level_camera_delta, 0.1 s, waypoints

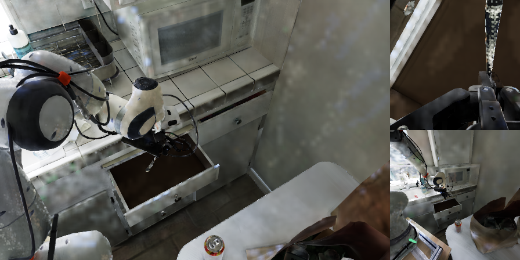R -137 914 631, 0 100 0, -89 0 45, 5. Camera 880, 0 78 63, 100 0 0

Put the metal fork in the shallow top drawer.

R507541502499494500496
